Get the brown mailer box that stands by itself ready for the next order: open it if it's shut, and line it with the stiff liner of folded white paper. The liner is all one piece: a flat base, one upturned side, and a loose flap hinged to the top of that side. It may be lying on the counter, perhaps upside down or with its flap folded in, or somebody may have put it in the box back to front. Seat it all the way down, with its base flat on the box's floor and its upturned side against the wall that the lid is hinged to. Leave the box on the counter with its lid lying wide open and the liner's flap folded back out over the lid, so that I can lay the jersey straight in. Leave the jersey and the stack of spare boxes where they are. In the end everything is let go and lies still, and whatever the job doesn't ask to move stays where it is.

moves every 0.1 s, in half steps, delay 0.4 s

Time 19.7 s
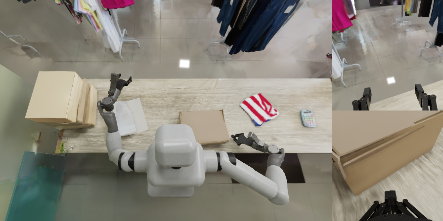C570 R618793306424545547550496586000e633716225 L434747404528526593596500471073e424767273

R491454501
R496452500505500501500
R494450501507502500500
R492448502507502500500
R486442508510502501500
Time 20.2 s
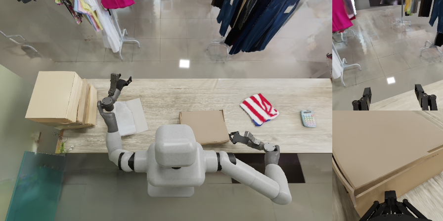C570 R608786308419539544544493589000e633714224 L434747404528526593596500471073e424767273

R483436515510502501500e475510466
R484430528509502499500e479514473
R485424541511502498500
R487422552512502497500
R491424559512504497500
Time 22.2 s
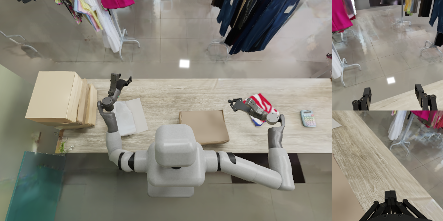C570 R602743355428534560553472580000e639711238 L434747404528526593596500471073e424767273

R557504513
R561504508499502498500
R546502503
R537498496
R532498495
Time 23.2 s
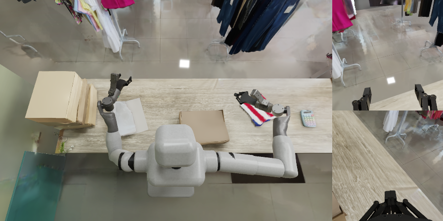C570 R616746367430539560554473580000e642706252 L434747404528526593596500471073e424767273

R511498498
R511498498
R509498499
R504498500
hold
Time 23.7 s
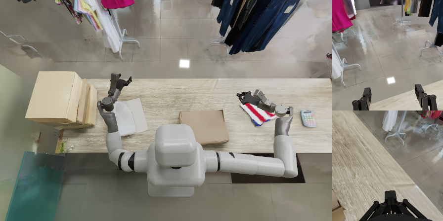C570 R619746366430539561554473580000e642705253 L434747404528526593596500471073e424767273

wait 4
R502518476498496501500
R502536452498494504500
R505546441496494505500
R502548441498494504500
R500548442498494504500
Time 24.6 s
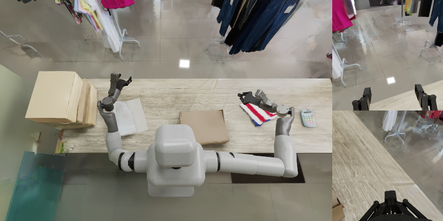C570 R620746365430538560553472580000e642705253 L434747404528526593596500471073e424767273

R499548440495494503500
R499546443495494503500
R498546441497496502500
R499548440497496502500
R496546438497496502500
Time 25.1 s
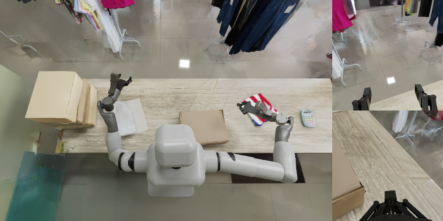C570 R621757351425537555549475584000e641707247 L434747404528526593596500471073e424767273

R497544439497496502500
R496542438497496502500
R496540438497498502500e489516469
R495540436497498502500e488516468
R492536440498496504500
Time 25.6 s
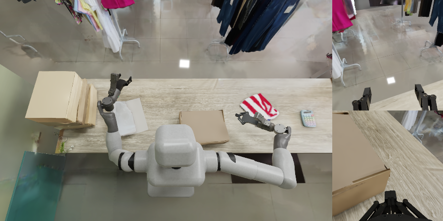C570 R620768336422537550545478586000e640709241 L434747404528526593596500471073e424767273

R492536440
R496538438496498500500
R495538436
R496522463
R484520472497498502500
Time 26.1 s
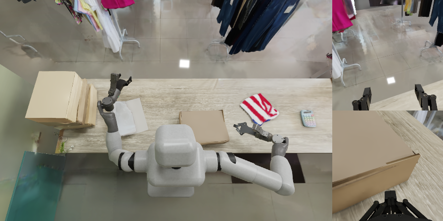C570 R619778320419536547542480588000e638712234 L434747404528526593596500471073e424767273

R473522474
R470522473
R484512484
R483506494
R478504499
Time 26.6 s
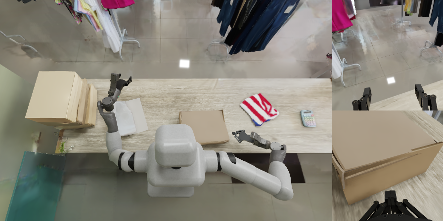C570 R617785309419537545541482590000e636713229 L434747404528526593596500471073e424767273

R477504497
R482504497
R489502497
R492502498
R490502499
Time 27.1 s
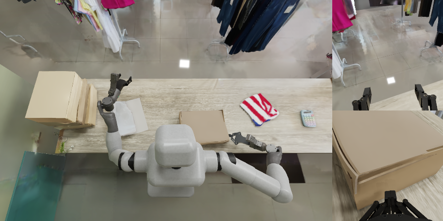C570 R611787306418537544541483590000e635713227 L434747404528526593596500471073e424767273

R487502498
R487504498
R489504497
R492502498
R496500498
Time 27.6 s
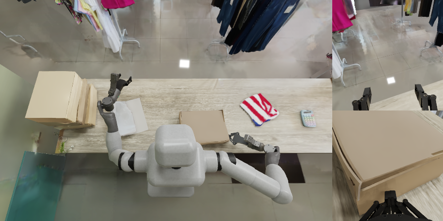C570 R608788306418537544541483590000e634713226 L434747404528526593596500471073e424767273

hold
hold
hold
hold
R497486499
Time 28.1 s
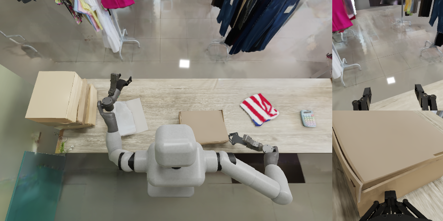C570 R607788306418537544541483590000e634713225 L434747404528526593596500471073e424767273

R498472501
R500464500503500501500
R500464500
R498466501504500502500
R497464502e484508477
R492462502504500502500e481510472
R487456510507502500500
R485454514506502499500
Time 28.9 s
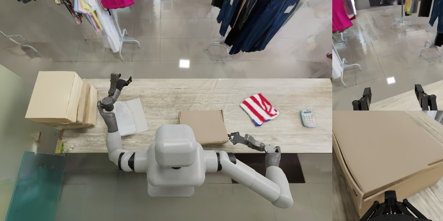C570 R606781306418536545541482590000e632711221 L434747404528526593596500471073e424767273

R486454515
R487454517504500502500
R488454519505500501500e486518485
R493474511e487520487
R498488508
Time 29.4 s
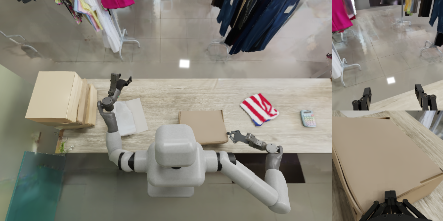C570 R603771307418534546542480589000e628711216 L434747404528526593596500471073e424767273

hold
hold
hold
R530492508500506500500 L506504494500502500482
R559486514500512500500 L512506488500504500482
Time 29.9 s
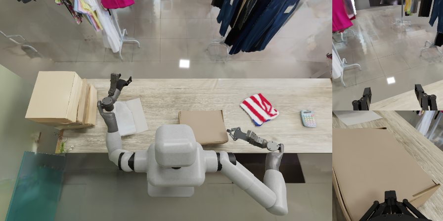C570 R601764310418532547542478588000e627713214 L434747404528526593596500471073e424767273

R554490512500510500500 L510506489500502500489
R552490513500508500500 L509506488500502500480
R563486516500510500500 L511506487500504500481
R554488512501510497500 L510506489498504501488
R553488511501510497500 L510506489499502503480
R564486513500512500500 L512506486501504502482
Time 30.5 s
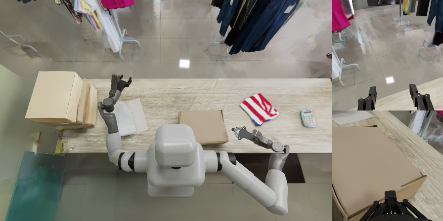C570 R610762312420532552547479586000e627713215 L436748402529526592595500470052e424768271

R552492509497508499500 L510508489500504500489
R551494507497508499500 L510508489498502501484
R564490511499510498500 L511506487500502500485
R553496508499508498500 L509506488500502500492
R523502500 L524516474498508501495
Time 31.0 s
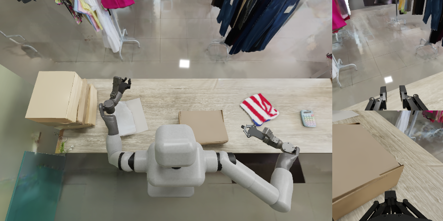C570 R625758316426531559555478581000e630710219 L439749399532526591594501467022e423768268

R506502499 L542522457499512503500
L543528451498512504500
L543528451497514502500
L545528450497516502500
L544528448498516504500
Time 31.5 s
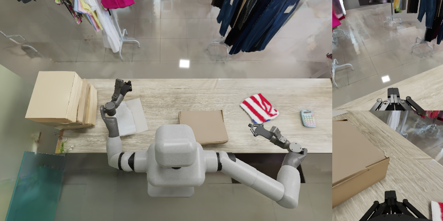C570 R635757318430532564560478577000e634703224 L443752394536527589593501463000e424769264

L529518467499510503500
L529518467498510501500
L541522455497514502500
L548526448496516505500
L532518467498512504500
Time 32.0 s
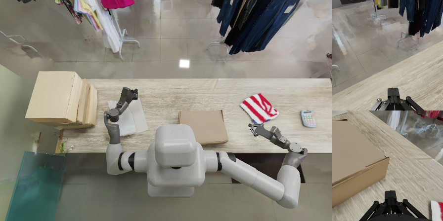C570 R635757318430532564560478577000e634703224 L454758382546530584587503451000e423768253

L531518466498512501500
L541520455497516502500
L549526445495520503500
L531516466498514504500
L531516466497514502500
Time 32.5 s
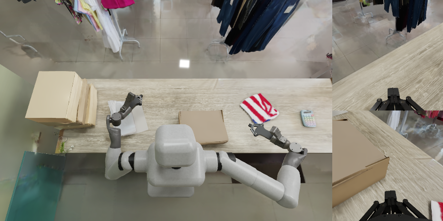C570 R635757318430532564560478577000e634703224 L463763373554532578581503442000e422767246

L542518454497518502500
L549522445495522503500
L531514463497514502500
L530514464496514500500
L540518451496520500500
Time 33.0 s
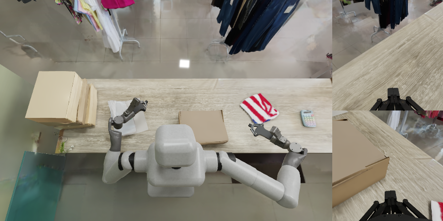C570 R635757318430532564560478577000e634703224 L473767362564535568572503431000e420764241

L547520442496524500500
L529514462496516500500
L527514463496514500500
L537518448496518500500
L543522440493522500500
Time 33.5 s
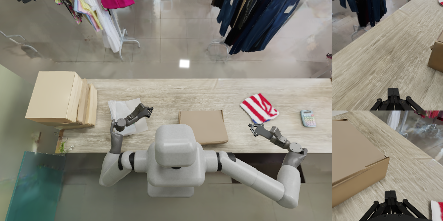C570 R635757318430532564560478577000e634703224 L483771350574538555559500420000e417761237

L526516461496514500500
L524516462497514499500
L533520446496518498500
L538526438494520497500
L525518460495512499500
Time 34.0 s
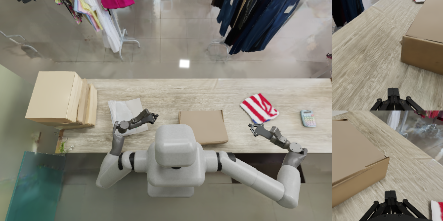C570 R635757318430532564560478577000e634703224 L491775339582540542546497412000e414758235

L523518461496510498500
L529522448495516496500
L536528435492518495500
L520520460496510498500
L522520459495510496500
